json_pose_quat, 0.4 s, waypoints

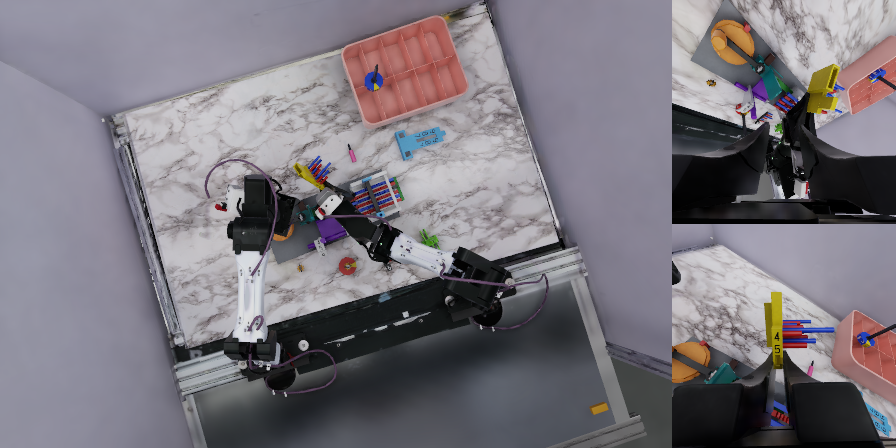R 402 36 152, 88 44 -17, 47 -83 30, 10. L 356 129 233, 25 -19 -95, 80 -52 31, 41. Camera 228 49 1462, 5 -1 -100, -29 -96 0
{"right": {"position": [0.402, 0.036, 0.152], "rotation": [0.048, -0.710, -0.287, -0.641], "gripper": 0.010}, "left": {"position": [0.356, 0.129, 0.233], "rotation": [0.145, 0.869, 0.469, 0.064], "gripper": 0.041}}

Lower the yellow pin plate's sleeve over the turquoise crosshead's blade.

{"right": {"position": [0.350, 0.005, 0.187], "rotation": [-0.014, -0.594, -0.320, -0.738], "gripper": 0.000}, "left": {"position": [0.337, 0.079, 0.287], "rotation": [0.224, 0.936, 0.253, 0.096], "gripper": 0.042}}
